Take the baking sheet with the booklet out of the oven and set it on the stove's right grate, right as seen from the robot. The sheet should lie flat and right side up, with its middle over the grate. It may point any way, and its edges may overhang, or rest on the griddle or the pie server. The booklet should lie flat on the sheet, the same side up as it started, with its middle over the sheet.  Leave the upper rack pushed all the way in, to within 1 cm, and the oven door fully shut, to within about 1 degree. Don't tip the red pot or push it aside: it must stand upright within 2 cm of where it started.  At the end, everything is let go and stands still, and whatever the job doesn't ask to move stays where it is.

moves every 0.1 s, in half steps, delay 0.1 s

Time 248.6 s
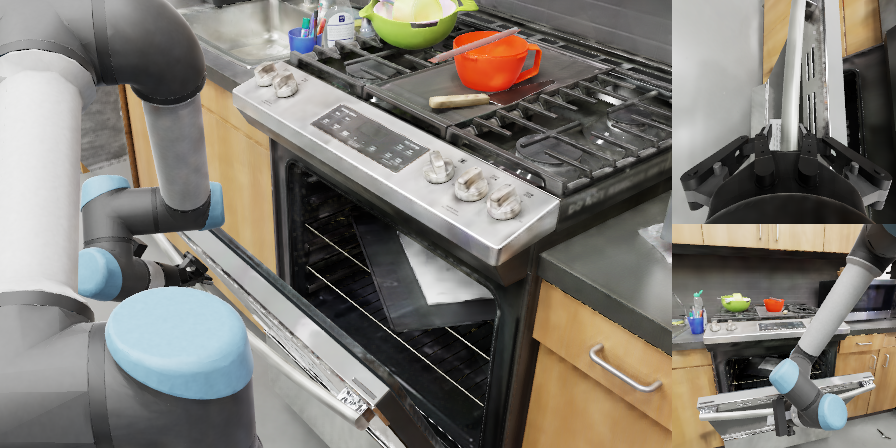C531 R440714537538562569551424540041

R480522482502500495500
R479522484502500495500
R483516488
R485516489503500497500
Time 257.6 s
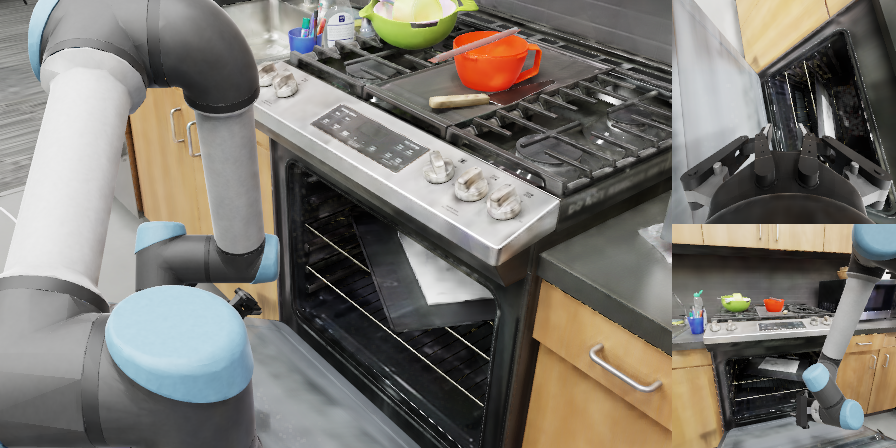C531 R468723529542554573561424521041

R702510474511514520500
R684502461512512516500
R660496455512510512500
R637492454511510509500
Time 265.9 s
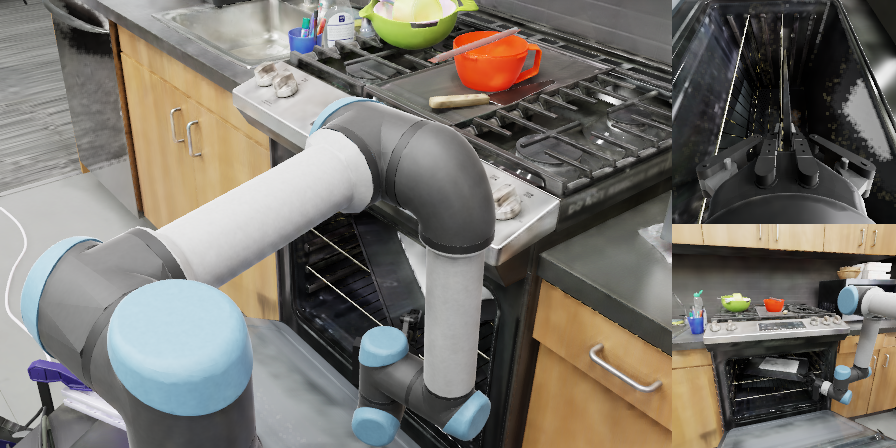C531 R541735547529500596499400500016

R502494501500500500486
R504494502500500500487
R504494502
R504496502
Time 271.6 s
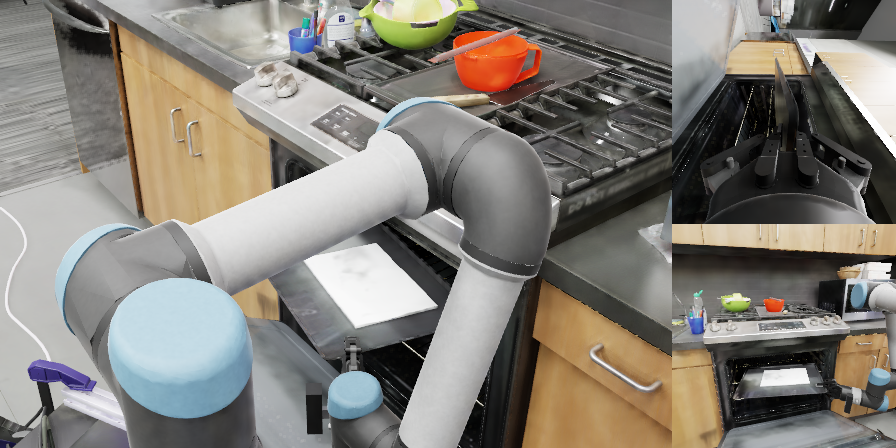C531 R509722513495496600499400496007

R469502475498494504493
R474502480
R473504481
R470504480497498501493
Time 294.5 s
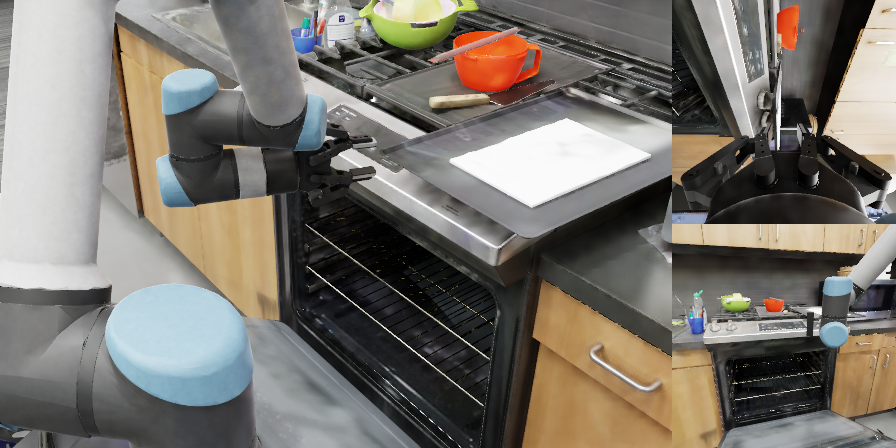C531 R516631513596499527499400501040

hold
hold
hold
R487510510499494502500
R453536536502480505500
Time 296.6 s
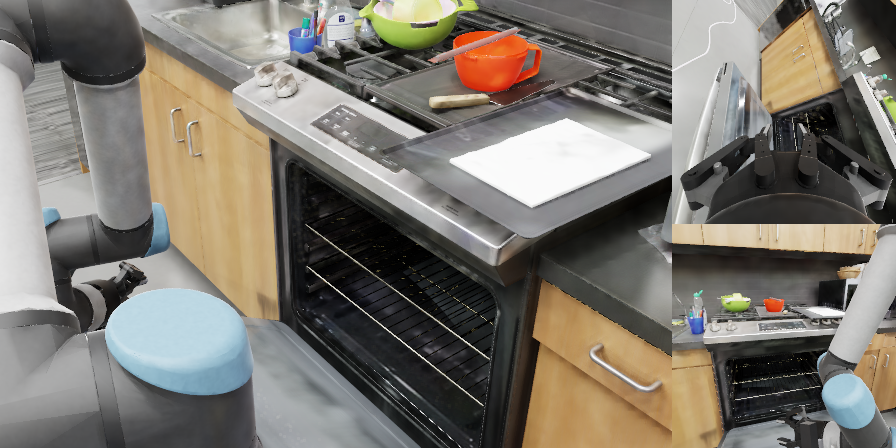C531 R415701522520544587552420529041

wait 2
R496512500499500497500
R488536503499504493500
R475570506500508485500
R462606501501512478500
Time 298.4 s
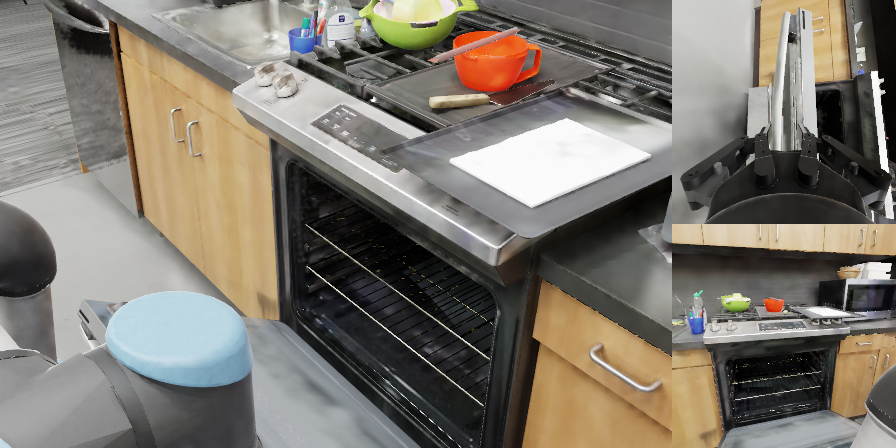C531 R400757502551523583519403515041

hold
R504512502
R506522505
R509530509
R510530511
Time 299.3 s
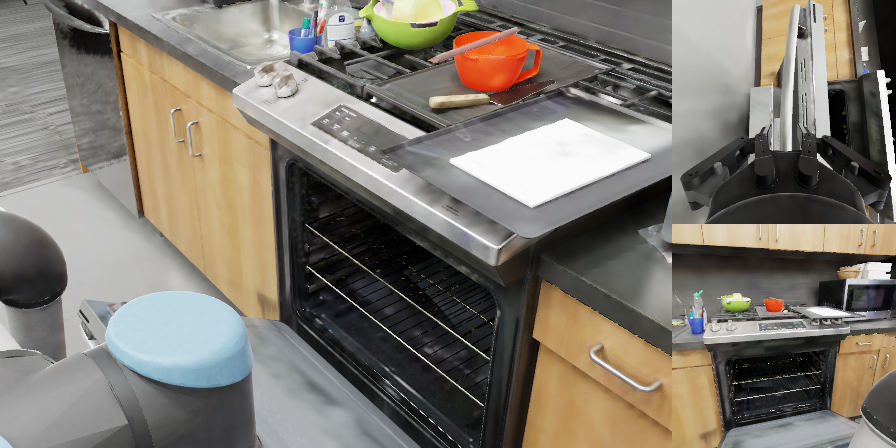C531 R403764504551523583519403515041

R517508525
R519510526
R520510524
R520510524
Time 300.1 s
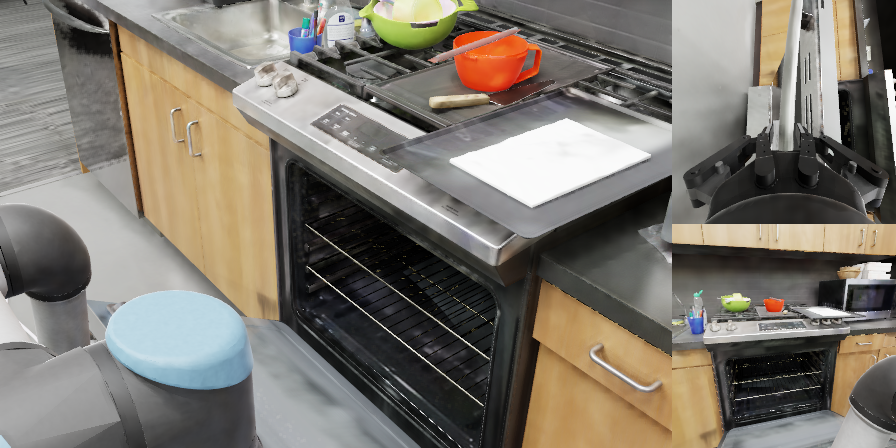C531 R408766512551523583518403515036

R506486505499500502500
R506484507498502504500
R505482509
R504478511498500504500
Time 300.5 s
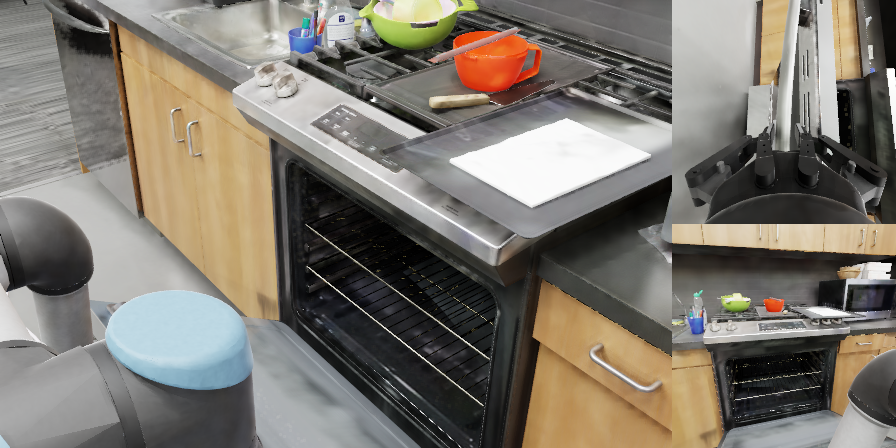C531 R409764512552525582519403517033

R506474511498500504500
R508470512498500505500
R511466514498502505500
R512464516498502505500
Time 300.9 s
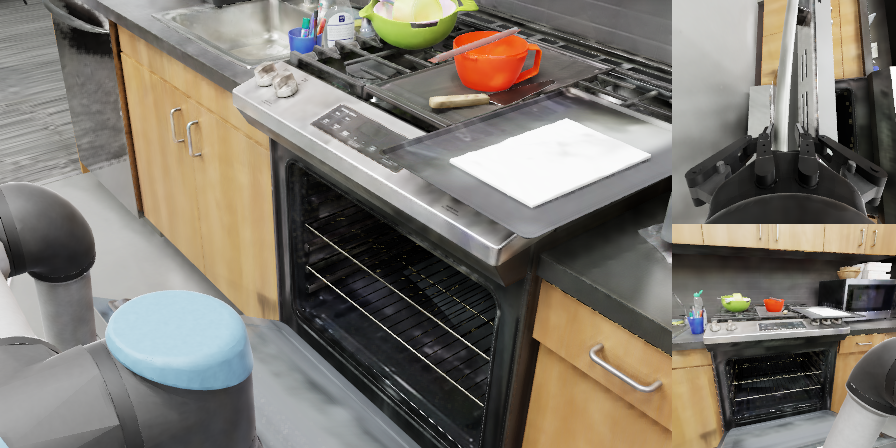C531 R410761513551528582522404519033

R514460517498502505500
R516458518498502505500
R517454521498502505500
R519454522497502507500
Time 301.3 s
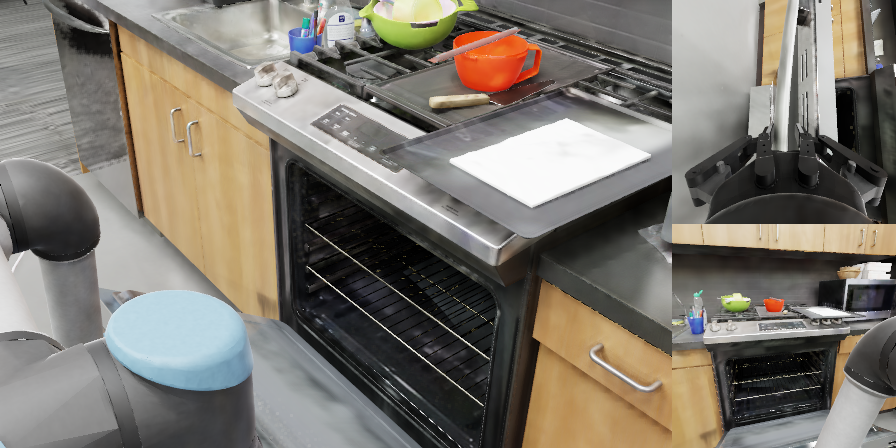C531 R412756514550531581525406522033

R521454522497504507500
R523454523497504507500
R523454523497504507500
R522454525497502507500
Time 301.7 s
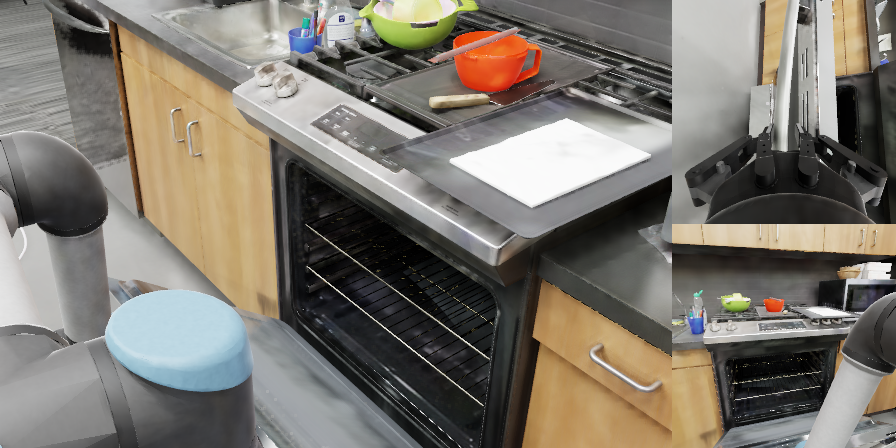C531 R415750517549536579529407525033

R522454525497502507500
R524454526498502505500
R525454527499504506500
R525454527499504508500
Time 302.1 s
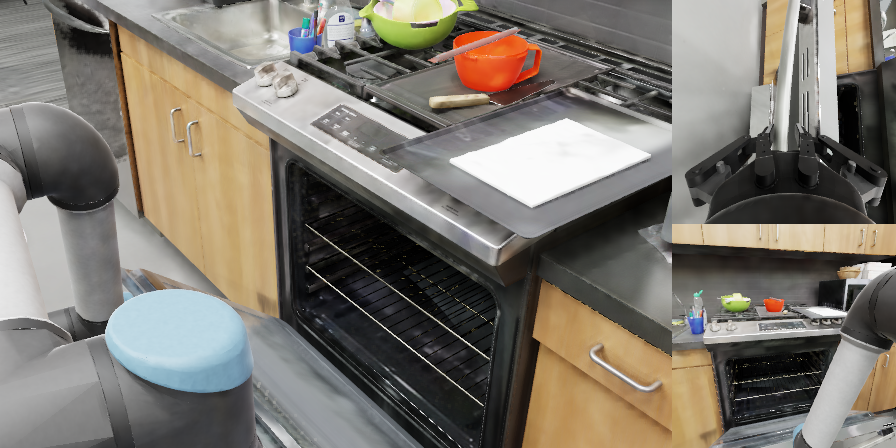C531 R418744519547541578532410528033

R526454525497504507500
R524454524497502507500
R526456525498502505500
R525456527497502507500
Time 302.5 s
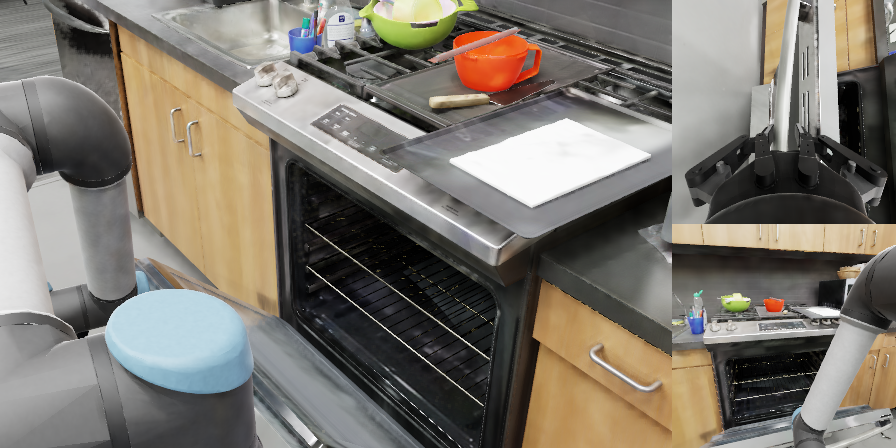C531 R421738522546545576536412531033

R527456527497504507500
R527456527497504507500
R529456528499502506500
R529456528499502506500
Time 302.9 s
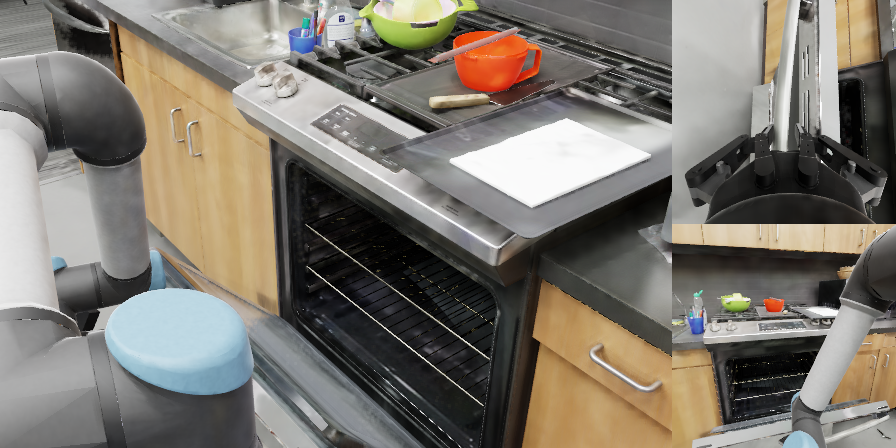C531 R425732525544550574540415534033

R529456528499502506500
R529456528498504505500
R531456529497504507500
R531458529497504507500
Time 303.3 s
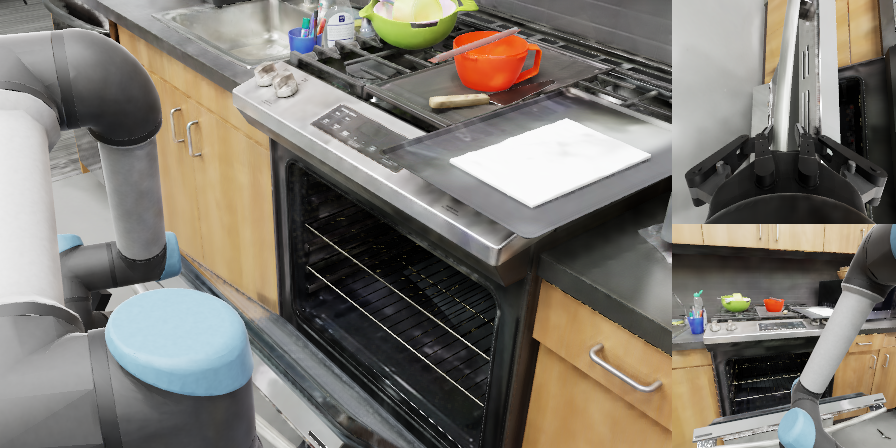C531 R429727527542553573543417536033

R531458529499502508500
R530458531499502506500
R532458532499502506500
R532460532498504505500
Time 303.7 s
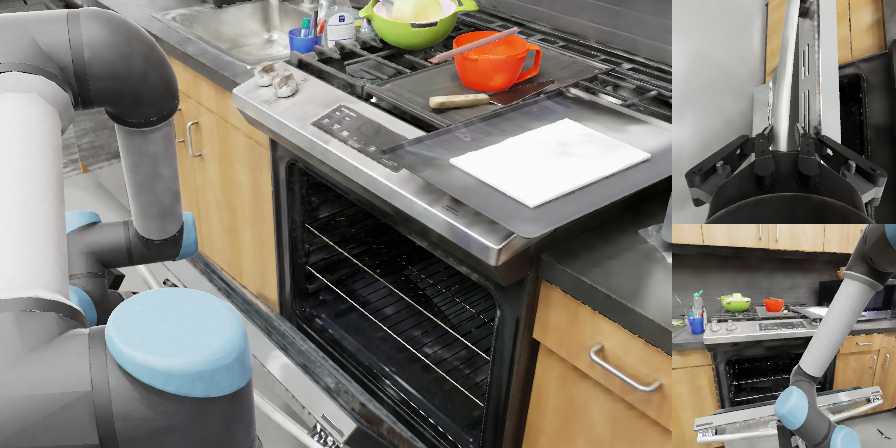C531 R433722531540558571547421539033

R532460532498502505500
R534458533499502506500
R534458533499502506500
R534460533499504506500
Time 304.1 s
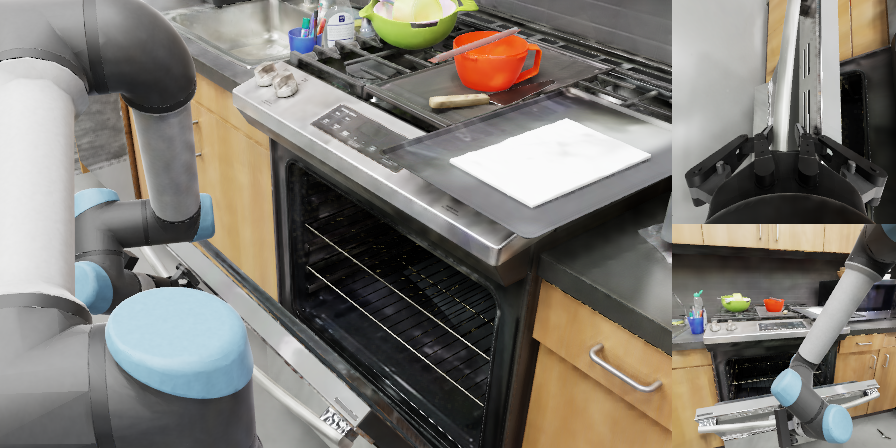C531 R438717534538562568550424542033

R534462533498504505500
R535460533499502506500
R535460533499502506500
R535460533499502506500
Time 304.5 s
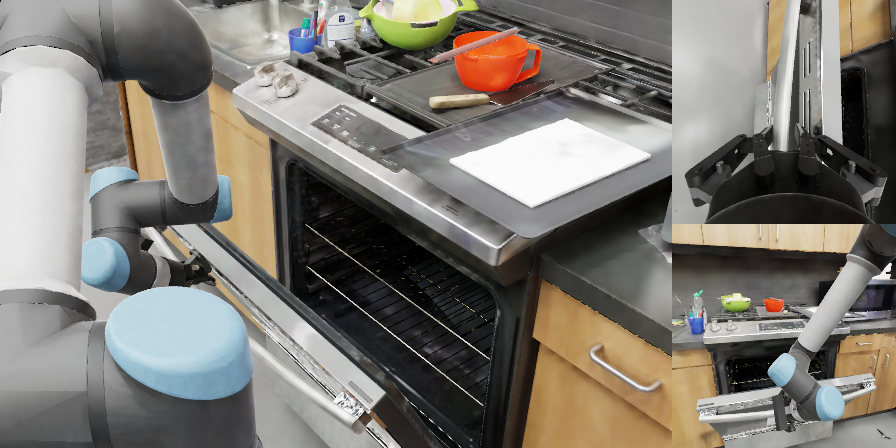C531 R442713538536566566553427543033

R535462533498504505500
R537462534498502505500
R537462534500502504500
R537462534500502504500
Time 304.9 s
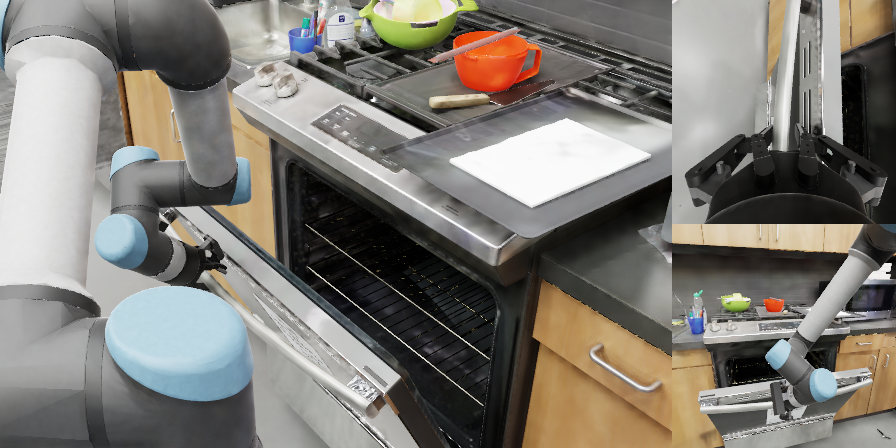C531 R447708542533570564556431546033

R538462532
R539462535500502504500
R536464532
R534466531500502504500
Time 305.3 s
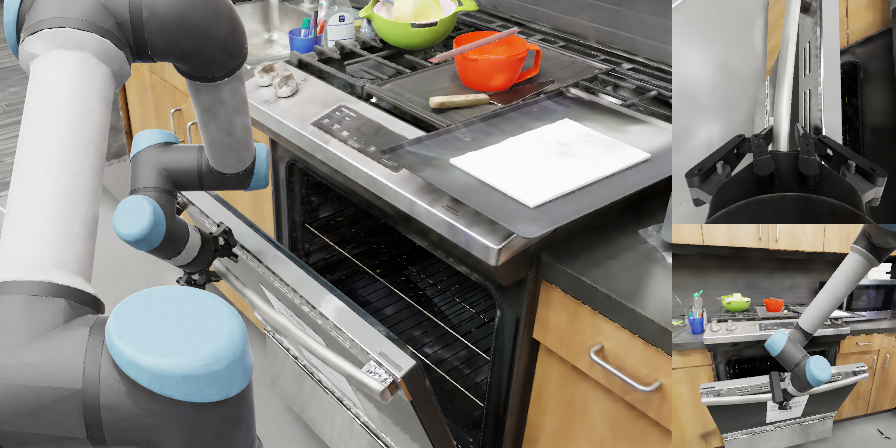C531 R452704545531572562558434547033

R528470526
R529472528
R531472529502502501500
R529472528
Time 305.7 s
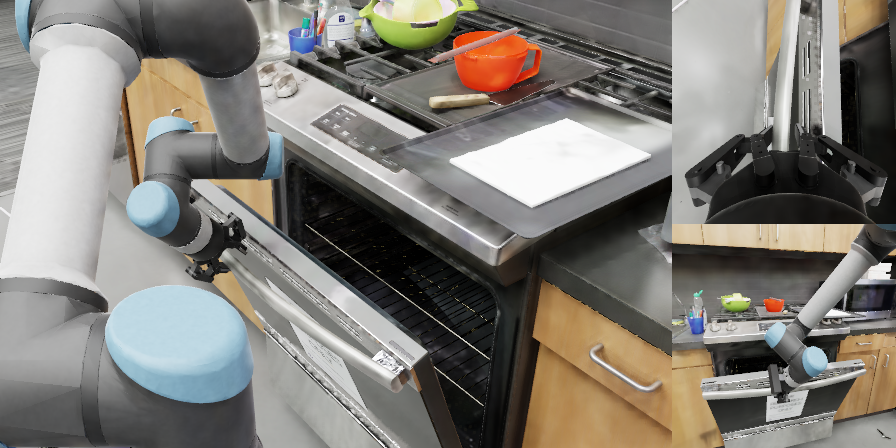C531 R456702548530573561559436548033

R530470526501502503500
R530472526
R532472527501502503500
R528474526
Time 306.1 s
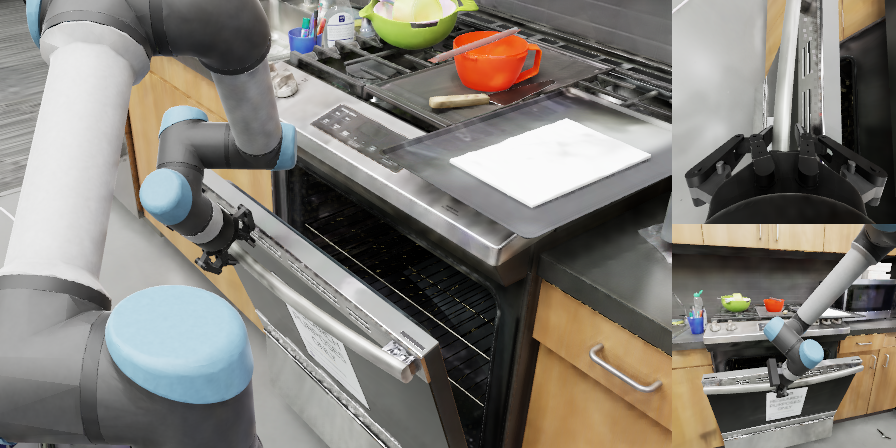C531 R459699551529575560561437549033

R526474525501502503500
R525474522
R525476522
R520478520
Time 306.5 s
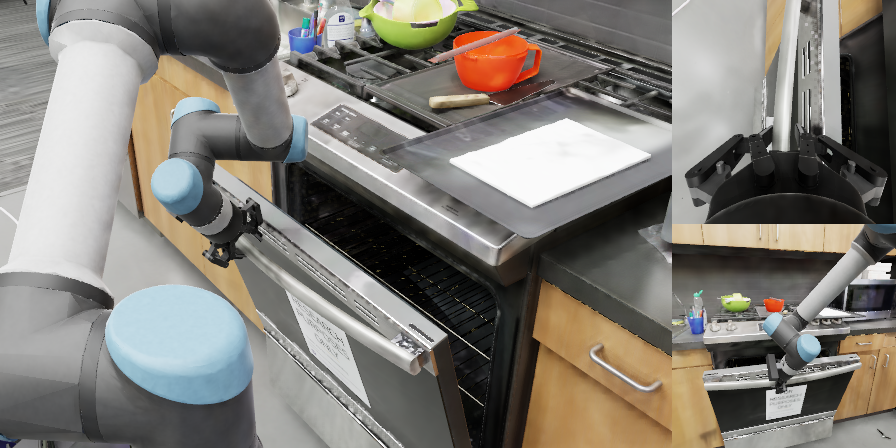C531 R462698553528576559562439550033

R520480520
R519480517504502502500
R520480520
R518480519
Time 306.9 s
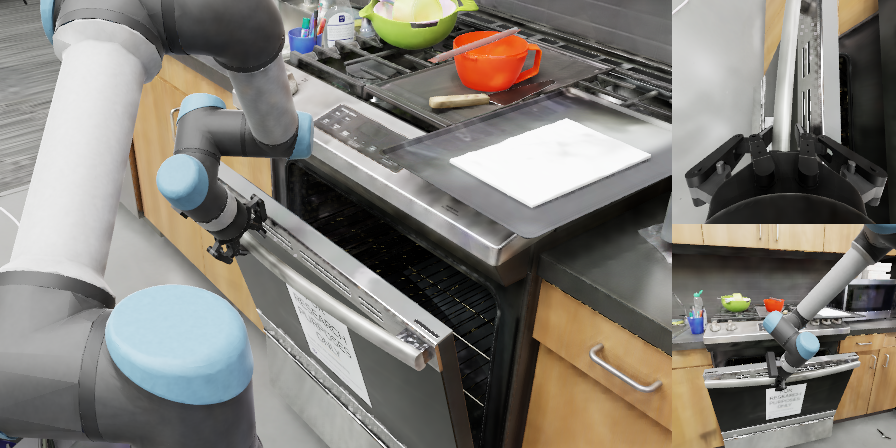C531 R464697554527576559562439550033

R518480519502500501500
R517482516
R517482516
R515484515
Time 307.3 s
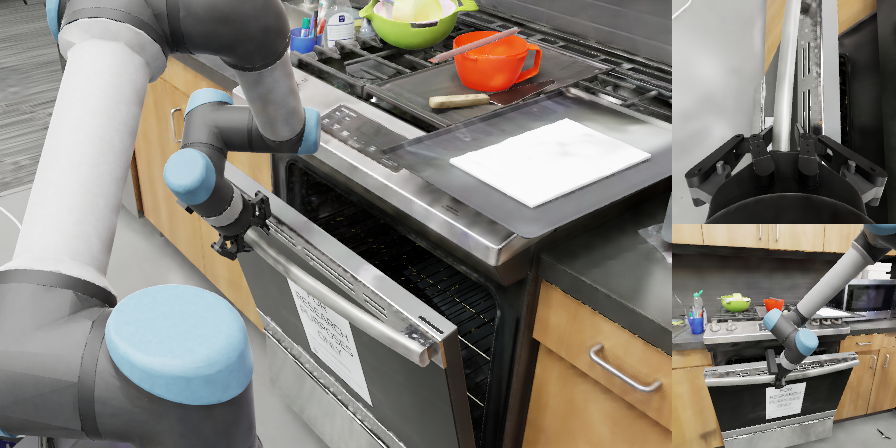C531 R465696556526577558563441551033

R515484515
R513484515
R513484515
R513484515
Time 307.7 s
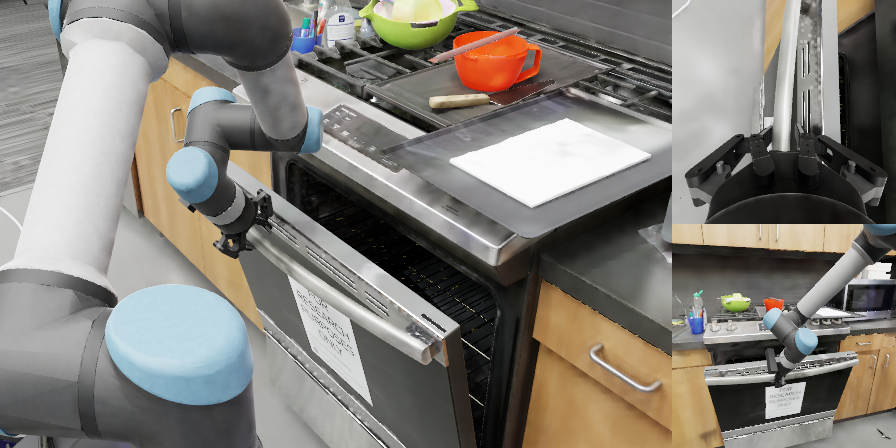C531 R466695556526577558563441550033

R513484515502502501500
R513484515
R513486515
R513486515
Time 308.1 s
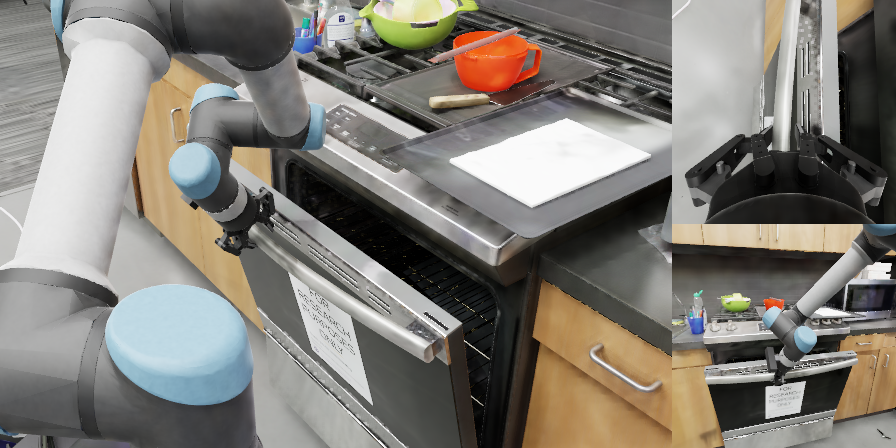C531 R467695557526578558563441551033

R513488515
R511488514
R511488514
R511488514
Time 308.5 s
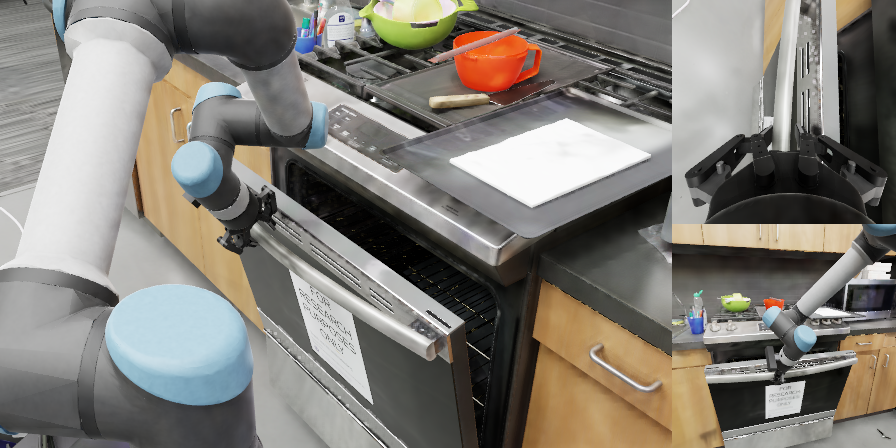C531 R468694557526577558563441551033

R511488514
R510488513
R508490512
R507490510
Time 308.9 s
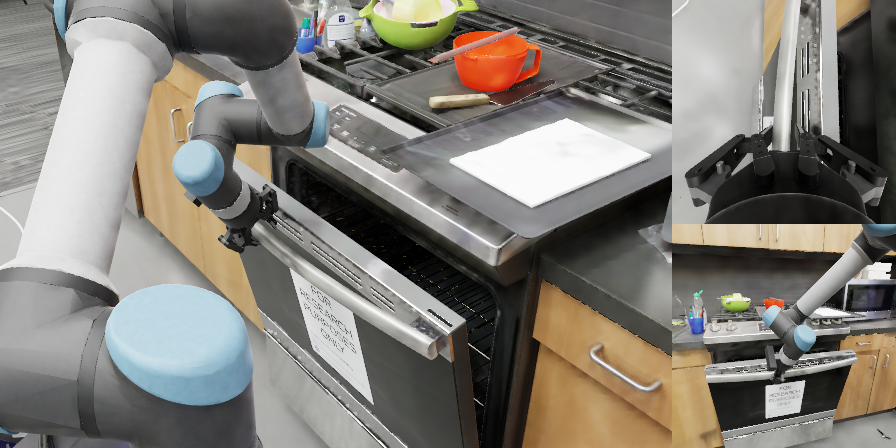C531 R468694558526577558563441550033

R507490510
R507490510
R507490510
R506492507
R506492507
R508492508
R509490510
R510490511
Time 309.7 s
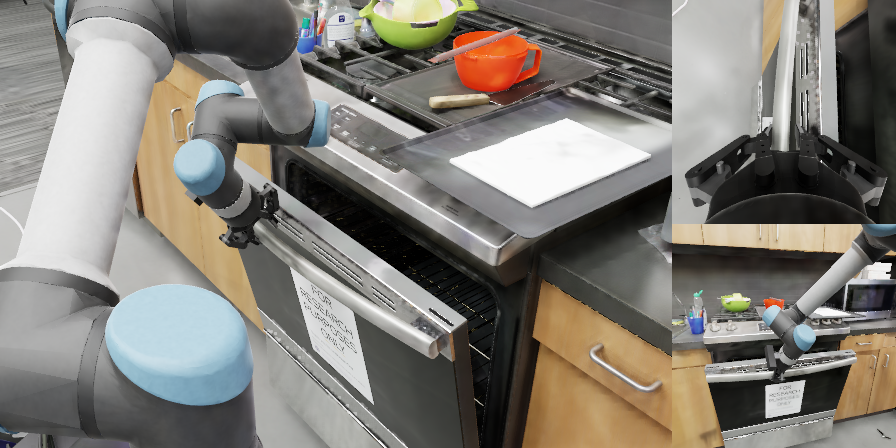C531 R469693558526577558563441550033

R509492510
R509492510
R509492509
R509492510502500501500
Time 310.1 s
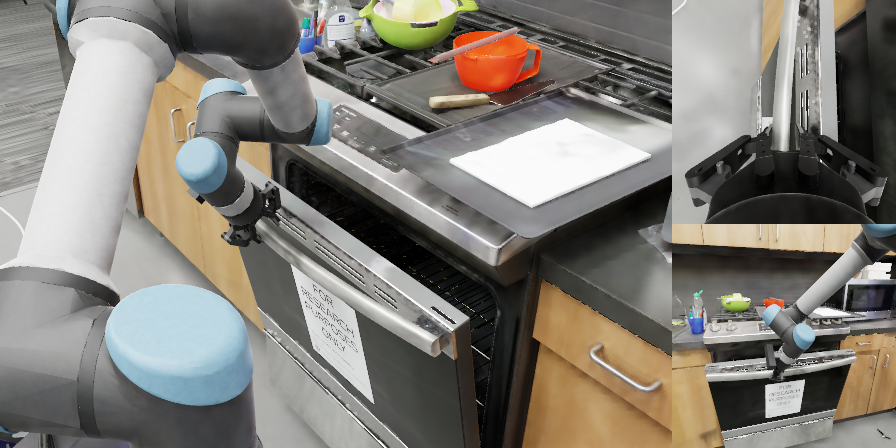C531 R470693559526577558563441550033

R508492508
R508492508
R506494507
R506494507
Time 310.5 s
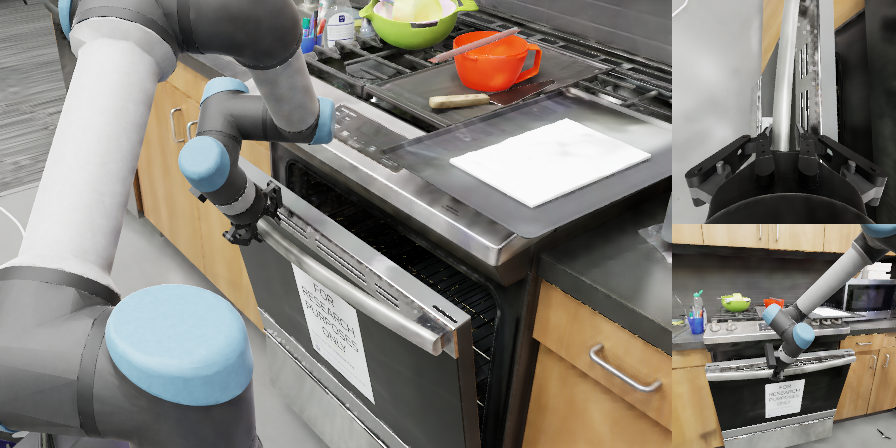C531 R470693560525577558564441550033

R506494507
R506494507
R504494506
R504494506
R504494506
R499494497500500500512
R491492490500500500512
R485470474502502501512
R480448462
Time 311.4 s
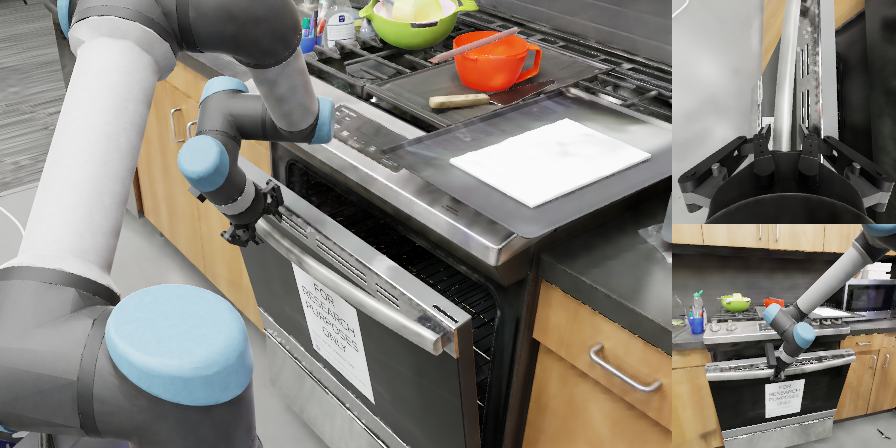C531 R470692558525578558564442550045

R479442460506496496500
R479454464509492491500
R481480478517484481491
R483498490523480477491
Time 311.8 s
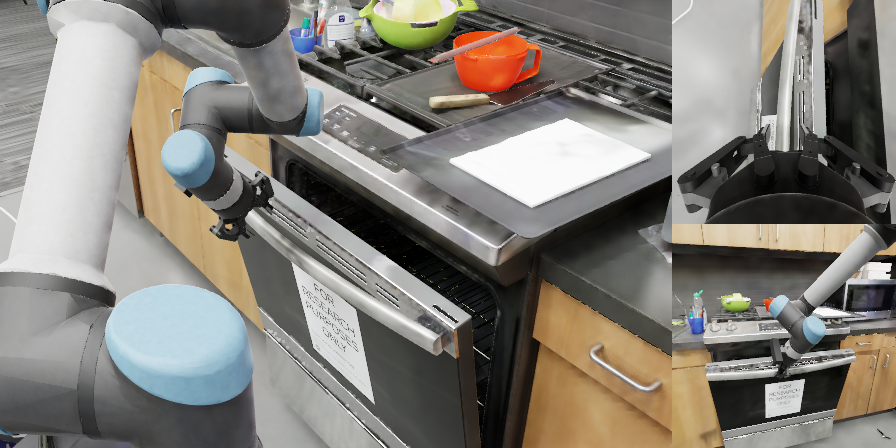C531 R467684552526575561561439550045

R482512496527474473485
R482512496526474472493
R482512496526474472488
R482512496525476474494
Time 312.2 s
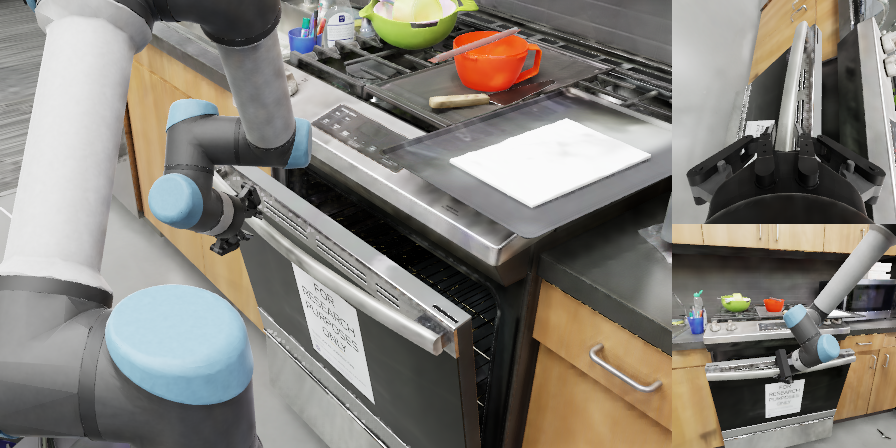C531 R464686551527558577541421545030

R487510494516484483494
R488512492514486484493
R487514494515486485493
R488516492516484483494
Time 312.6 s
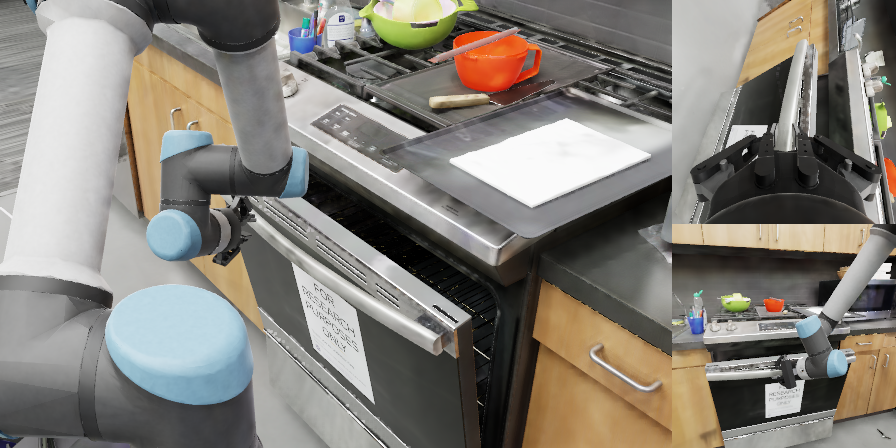C531 R461687551525544586526411538021

R490514493514486484493
R490514493513486486494
R490516493513486486494
R492514492509488489500
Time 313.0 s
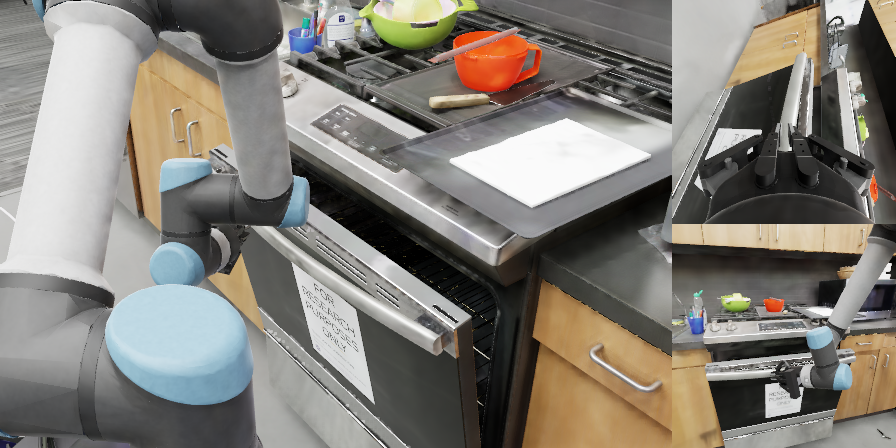C531 R460688551521534592515406531012

R496514494511490490494
R499512497512490492494
R501514498512488492494
R501512498510488491500
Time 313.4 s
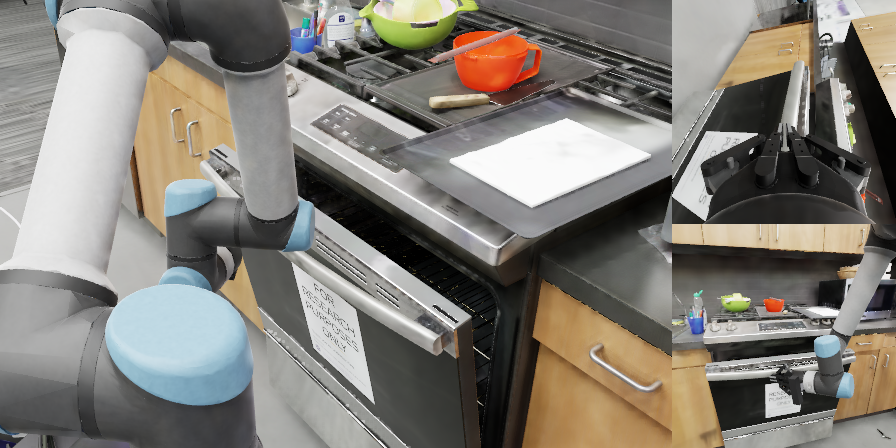C531 R459689552515524596506403523006

R500512496507492494500
R500510496506494496494
R502510496504496500494
R503510497504496500494
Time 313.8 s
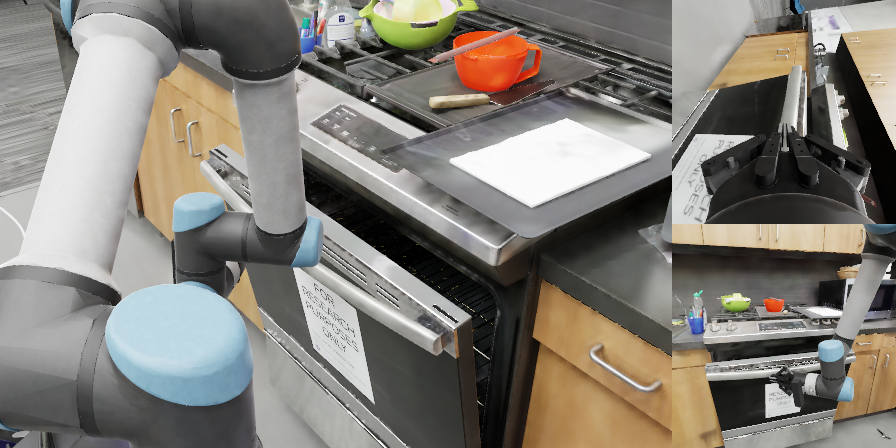C531 R459690552511518598502402517003

R503510497504496500500
R503508497504496500500
R502510496504496500500
R502508496504496500499
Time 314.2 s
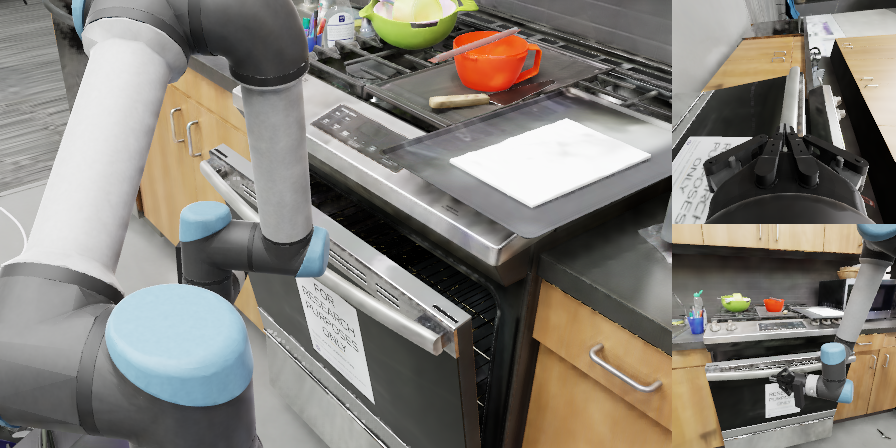C531 R460691553509514599501401514001

R502510496
R503508497504496500499
R503510499504496500499
R503508499504496500499
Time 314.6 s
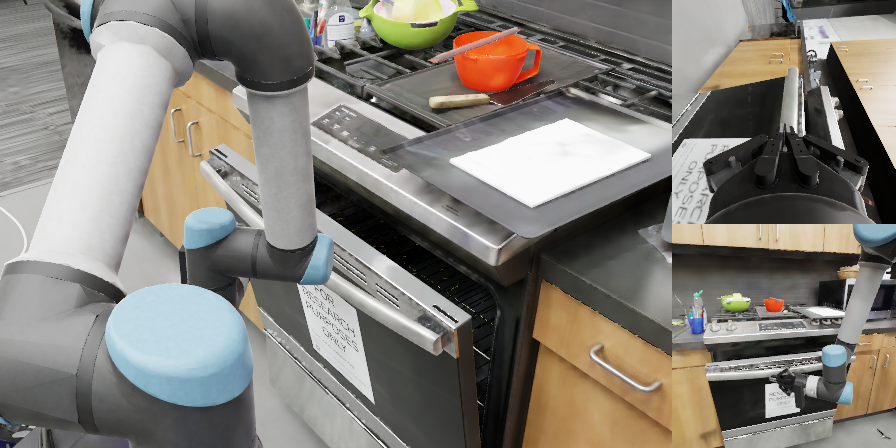C531 R461691553507510599501401510001

R501508498503496499499
R502506496
R500506496
R500506496
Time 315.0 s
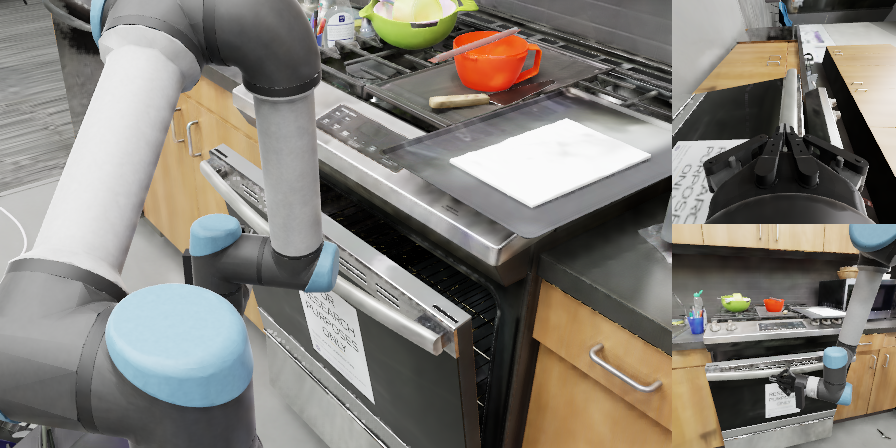C531 R461692553505508600500400508001

R498506495
R500504496
hold
hold
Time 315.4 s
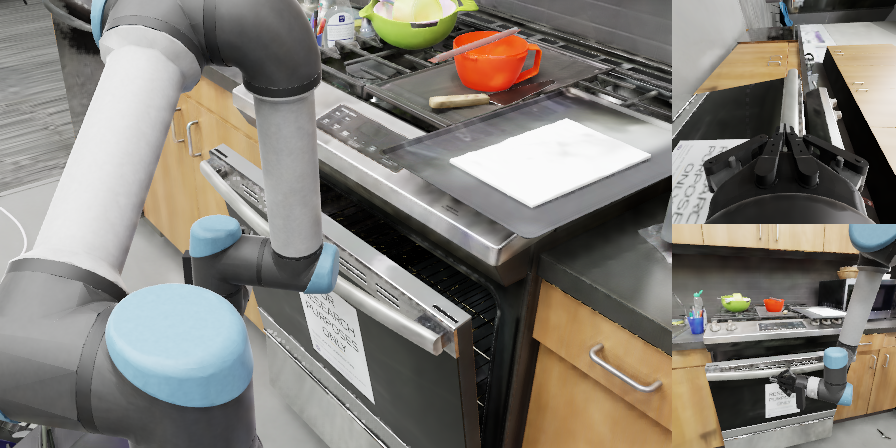C531 R461692553505508600500400508001

hold
R498502499
R499504497
R500502500
R504498502
R505496504
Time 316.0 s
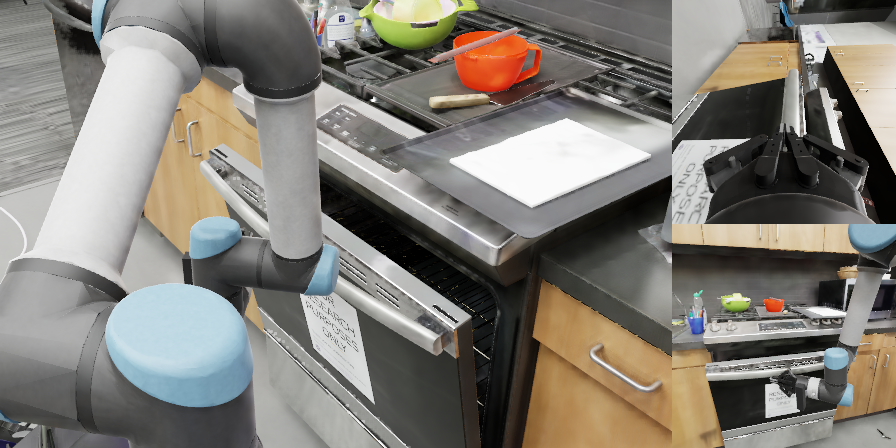C531 R461693552505508600500400508001

R506494505
R508494508
R508492508
R509490510
